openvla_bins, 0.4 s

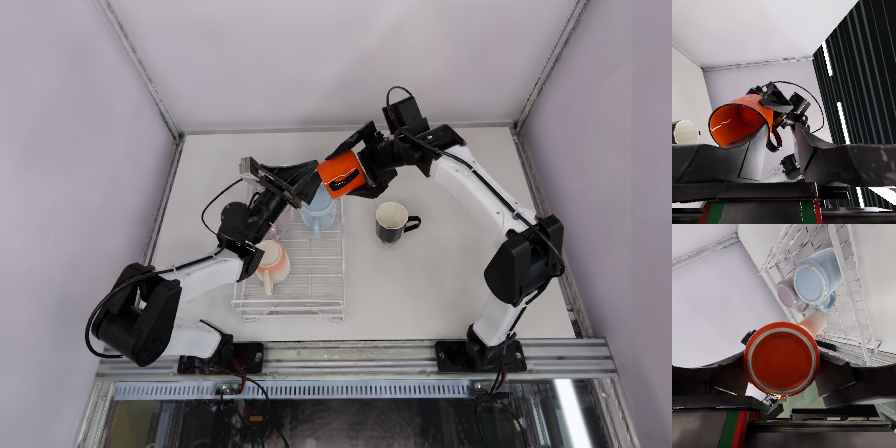R 14 -112 835, -66 8 74, 48 80 35, 86. L -45 -114 785, 58 -81 7, -27 -28 -92, 42. Camera 953, -4 -51 -86

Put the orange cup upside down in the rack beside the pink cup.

123 144 132 146 153 106 131 85 135 116 128 129 127 133
